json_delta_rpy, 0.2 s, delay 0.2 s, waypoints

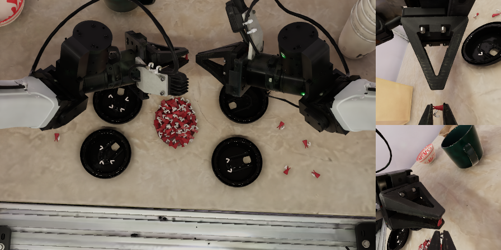R 311 -36 91, 33 88 -34, 62 -47 -63, 5. L 318 5 81, 32 -89 -33, -71 1 -70, 13. Camera 1 6 860, 24 -2 -97, -1 -100 1

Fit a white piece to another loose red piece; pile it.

{"right": {"position": {"x": -1.6, "y": -0.6, "z": 4.5}, "rotation": {"roll": 0.0, "pitch": 0.3, "yaw": 0.2}, "grip": 0.03}, "left": {"rotation": {"roll": -0.1, "pitch": -0.2, "yaw": 0.4}, "grip": 0.10}}
